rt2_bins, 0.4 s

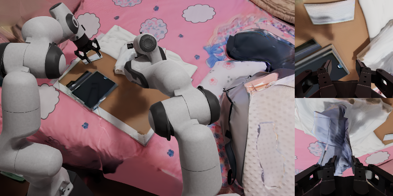R 728 153 193, 58 33 -74, -50 87 -1, 30. L 645 383 100, -4 -44 -90, 68 -67 29, 50. Camera -153 -170 1235, 49 15 -86, 30 -95 0

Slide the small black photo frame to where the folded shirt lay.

0 147 141 100 131 123 129 254 90 149 119 140 159 172 106
